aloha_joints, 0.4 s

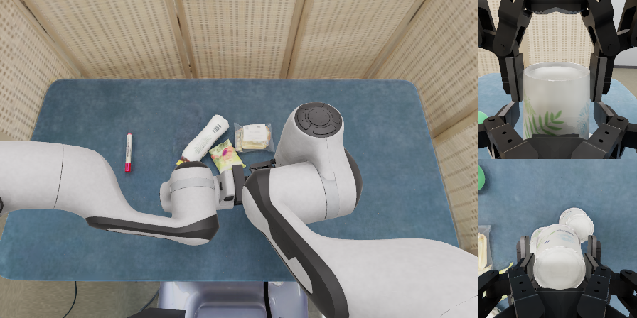R joints 10 -4 6 -142 1 137 50, 448 -118 183, 0 0 -100, -98 -19 0, 56. L joints 44 57 -66 -133 -100 149 134, 449 -135 142, 19 -97 -12, -98 -19 0, 85. Camera 236 -17 862, 37 3 -93, 7 -100 0
[0.760, 0.999, -1.148, -2.319, -1.754, 2.596, 2.332, 1.00, 0.181, -0.074, 0.110, -2.472, 0.017, 2.397, 0.872, 0.66]

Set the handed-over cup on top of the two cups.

[0.762, 0.997, -1.151, -2.320, -1.754, 2.597, 2.331, 0.75, 0.181, -0.076, 0.110, -2.473, 0.018, 2.395, 0.872, 0.66]
